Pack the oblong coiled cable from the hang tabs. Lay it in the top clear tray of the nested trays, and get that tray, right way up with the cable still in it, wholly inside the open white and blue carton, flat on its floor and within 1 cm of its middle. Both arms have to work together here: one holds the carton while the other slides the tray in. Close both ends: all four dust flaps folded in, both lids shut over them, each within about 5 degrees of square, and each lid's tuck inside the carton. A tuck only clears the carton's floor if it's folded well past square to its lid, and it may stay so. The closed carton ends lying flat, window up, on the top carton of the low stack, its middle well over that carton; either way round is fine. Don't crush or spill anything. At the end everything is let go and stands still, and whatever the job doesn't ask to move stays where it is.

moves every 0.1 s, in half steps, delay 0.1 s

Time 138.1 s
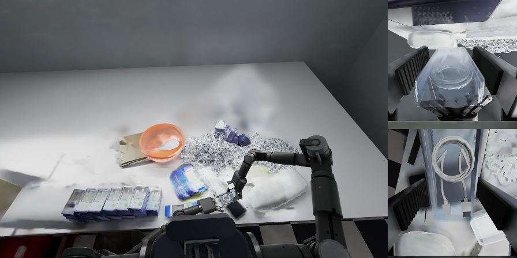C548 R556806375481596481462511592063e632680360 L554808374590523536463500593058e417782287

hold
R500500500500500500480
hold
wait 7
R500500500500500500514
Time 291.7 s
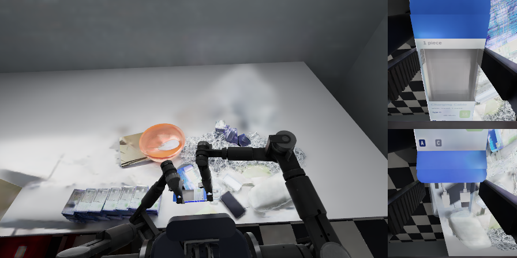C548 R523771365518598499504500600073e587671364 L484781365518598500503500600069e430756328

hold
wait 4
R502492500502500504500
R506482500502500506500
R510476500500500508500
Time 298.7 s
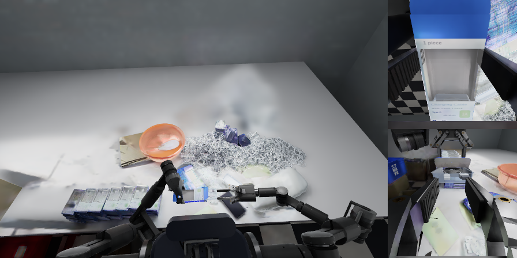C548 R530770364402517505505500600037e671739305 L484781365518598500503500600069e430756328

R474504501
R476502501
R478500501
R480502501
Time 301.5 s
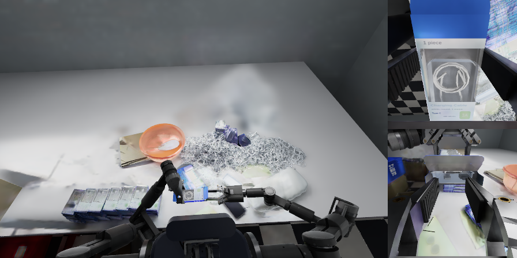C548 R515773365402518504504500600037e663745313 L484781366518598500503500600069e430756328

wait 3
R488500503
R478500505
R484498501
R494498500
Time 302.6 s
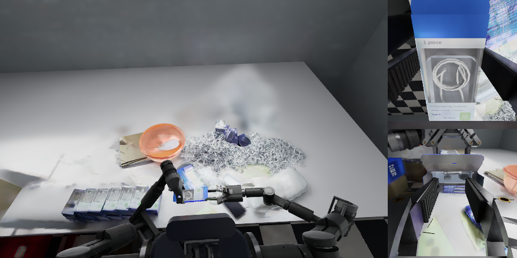C548 R515772365402517504504500600037e663744312 L484781365518598500503500600069e430757328

R523498489
R515500481
R507504474
R503502478
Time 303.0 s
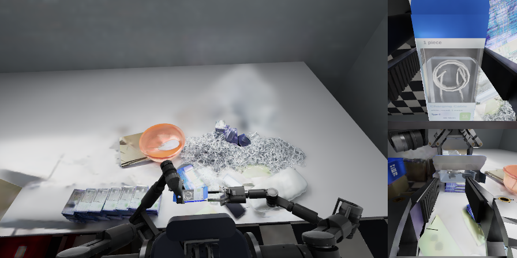C548 R518772361402517504504500600037e666743310 L484781365518598500503500600069e430757328

R497502482
R491502480
R483504487
R476504497
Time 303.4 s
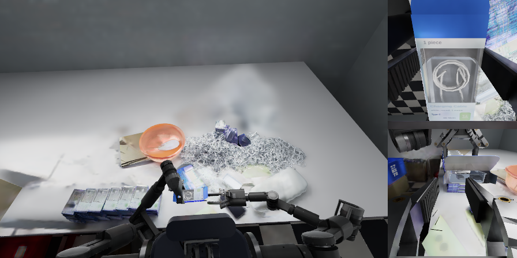C548 R516772358402517505505500600037e666744309 L484781365518598500503500600069e430757328

R482500501
R491498514
R497500524
R499498524
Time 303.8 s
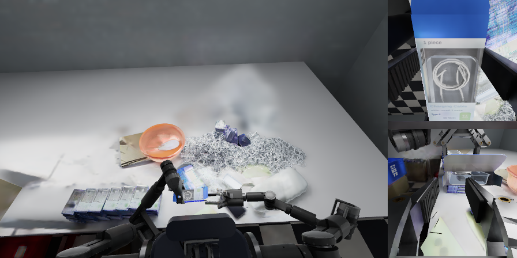C548 R514772360402517504504500600037e664745311 L484781365518598500503500600069e430757328

R495500524
R493502526
R491502518
R489500512
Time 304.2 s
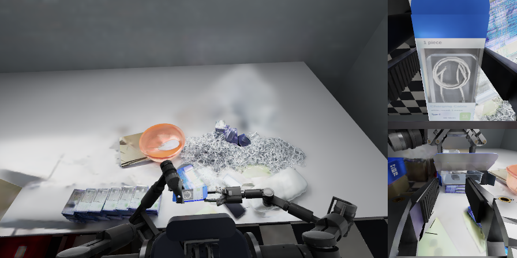C548 R513773363402518503503500600038e662745313 L483781366517598500500500600069e430757328

R496498506e500492510
R502496502e504490506
R516496503
R526494505
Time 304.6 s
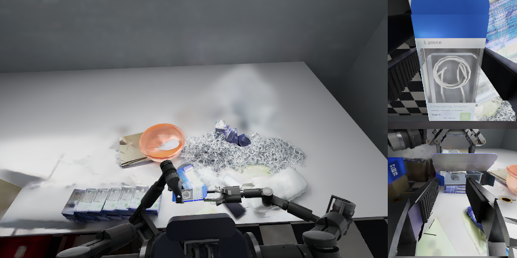C548 R513772363402517503503500600038e662744314 L483781366518598500501500600069e430757328

R526496507
R519498513
R519500519
R515500519
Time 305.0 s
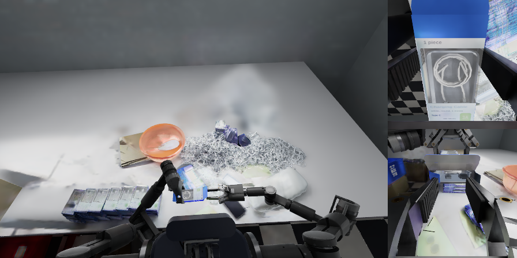C548 R517772366402517504504500600038e664743314 L484781366518598500503500600069e430757328

R505500522
R499500528
R497498530
R497498518
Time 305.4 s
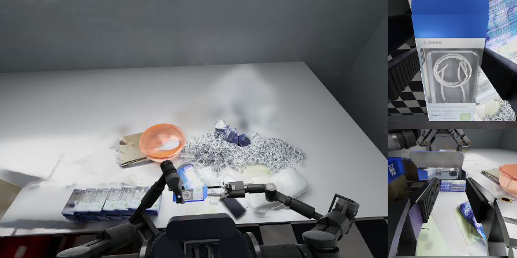C548 R518772372402518504504500600038e662743316 L484781366518598500503500600069e430757328

R488502505
R476504501
R480502501
R490500490
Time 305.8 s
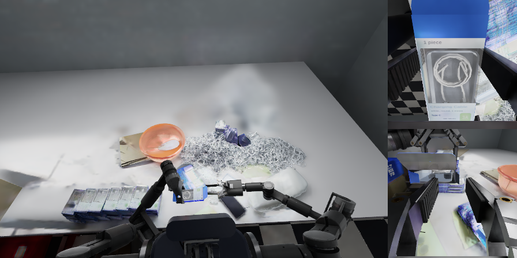C548 R515772373402517504504500600038e661744317 L484781366518598500503500600069e430757328

R497500480
R499500478
R501502480
R501502486
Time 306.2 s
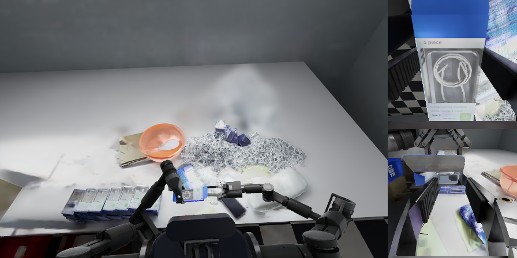C548 R514772369402517505505500600038e661744316 L484781366518598500503500600069e430757328

R499502488
R497502486
R497502484
R499502486
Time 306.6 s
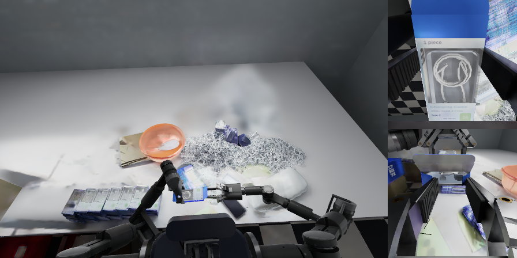C548 R514772367402517505505500600038e662744315 L484781365518598499503500600069e430757328

R500502492
R496502496
R492500498
R490502498
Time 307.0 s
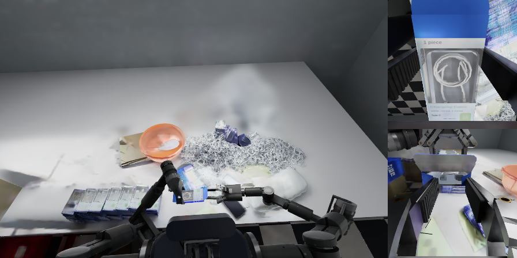C548 R513773366402517505505500600037e662744314 L484782365518598499504501600069e430757328

R490502498
R494500498
hold
hold
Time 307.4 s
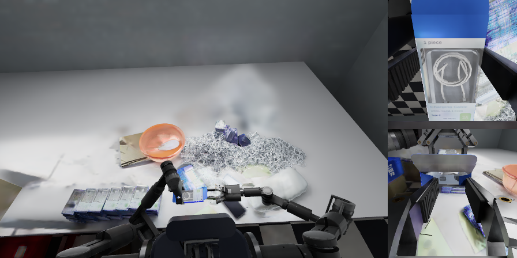C548 R513773366402518505505500600037e661745315 L484782365517598499504501600069e430757328

R502498498
R504496498
R504498496
R504498496
R504498498
R504498498
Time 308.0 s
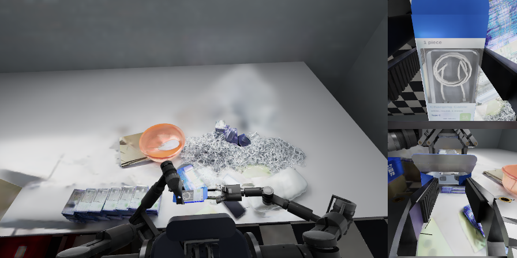C548 R513773366402518505505499600037e662744315 L484782365518598499504500600069e430757328

R504498498
R504496496
R504498496
R504498498
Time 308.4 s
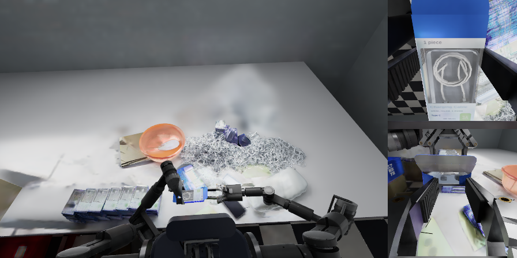C548 R514772366402518505505499600037e663744314 L484782365518598499503500600069e430757328

R504498498
R506498498
R504498498
R502498498
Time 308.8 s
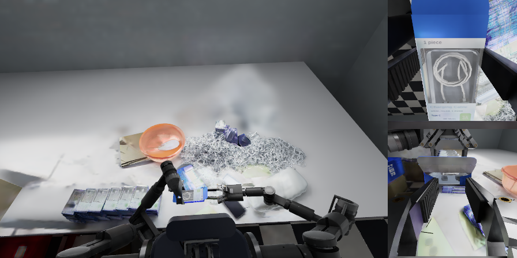C548 R515772366402517505505499600037e663743314 L484782365518598499503500600069e430757328

hold
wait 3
R500488494
R500478490
R500484492
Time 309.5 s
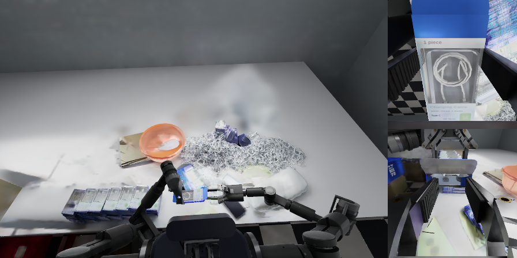C548 R515770365402518505505500600037e664742313 L484782365518598499504500600069e430757328

R512492497
R524494497
R528494499
R522498501
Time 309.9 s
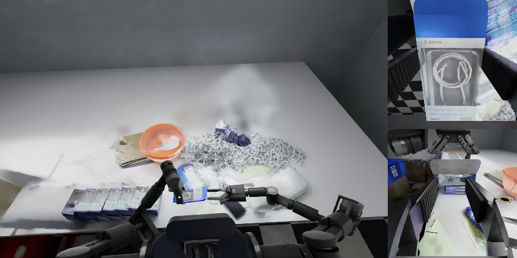C548 R519768363402517504504500600037e667740313 L484782365518598499503500600069e430757328

R514490501
R508478502
R506478502
R498476502
